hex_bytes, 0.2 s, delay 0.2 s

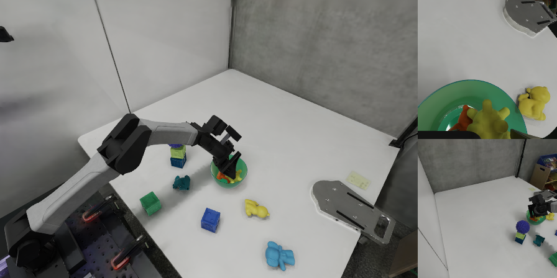R 92 666 511, 73 68 -8, 23 -35 -91, 68. Camera 741, 1 69 73, 100 -1 0

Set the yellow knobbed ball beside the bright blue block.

7F77FE8197F880180210A
